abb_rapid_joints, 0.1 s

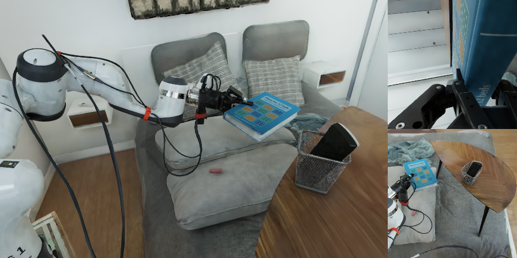R joints 62 69 -70 -95 -34 146 29, 782 -37 -2, 51 -85 -17, 1 20 -98, 32. Camera 134 -515 391, 53 67 -51, 76 -65 -7
MoveAbsJ [62.4,68.8,-69.9,-95.5,-33.8,145.5,28.9], vmax, fine, tool0;
g_MoveTo 31.9;

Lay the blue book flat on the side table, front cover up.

MoveAbsJ [66.0,67.6,-76.2,-99.9,-38.8,145.5,25.7], vmax, fine, tool0;
g_MoveTo 0.0;
